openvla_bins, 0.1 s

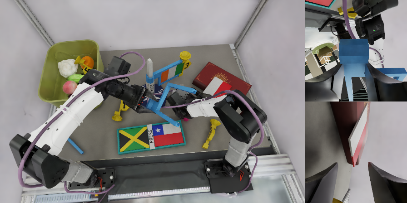R 278 -12 842, 67 -47 58, 24 -60 -76, 60. L 6 17 612, 72 33 61, 44 -90 -3, 38. Camera 816, -1 -45 -89

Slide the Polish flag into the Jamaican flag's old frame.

128 129 130 129 128 128 172 128 128 128 128 128 128 0
